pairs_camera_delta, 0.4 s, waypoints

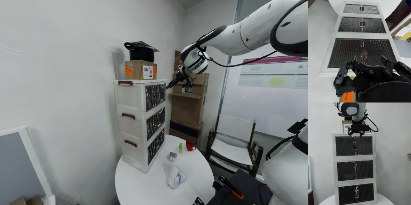R 115 -122 759, -65 57 51, -45 25 -86, 87. Camera 831, -2 -96 -26

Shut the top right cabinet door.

position x=+9 y=+7 z=-18 rotation rx=-0.1 ry=-1.6 rz=+0.6 grip=-1
